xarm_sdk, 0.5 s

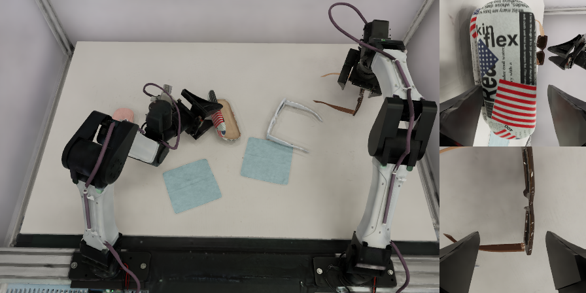R 523 -375 76, 43 -20 -88, -39 -92 2, 74. L 426 59 71, 74 -61 -28, 11 -31 94, 73. Camera -176 17 938, 49 2 -87, 3 -100 -1
right.set_servo_cartesian([523.0, -375.5, 76.3, 178.8, -28.4, -22.5])
right.set_gripper_position(743)
left.set_servo_cartesian([425.7, 59.0, 71.2, 106.7, -9.6, 47.7])
left.set_gripper_position(728)

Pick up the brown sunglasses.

right.set_servo_cartesian([514.0, -399.7, 59.6, 182.5, -34.4, -25.3])
right.set_gripper_position(402)
left.set_servo_cartesian([415.9, 88.2, 73.5, 107.0, -9.5, 47.6])
left.set_gripper_position(731)
